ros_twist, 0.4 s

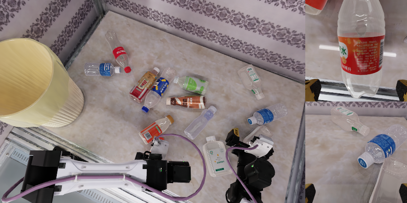R 387 -302 93, 93 -2 -37, -1 -100 3, 93. L 135 -5 73, 3 5 -100, 12 -99 -4, 83. Camera 161 6 773, 28 13 -95, 41 -91 0

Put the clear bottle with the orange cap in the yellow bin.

right_twist: {linear: {x: 0.000, y: 0.000, z: 0.000}, angular: {x: 0.00, y: 0.00, z: 0.00}}
right_gripper: {position: 0.093}
left_twist: {linear: {x: 0.006, y: 0.001, z: -0.085}, angular: {x: -0.01, y: 0.00, z: -0.02}}
left_gripper: {position: 0.082}
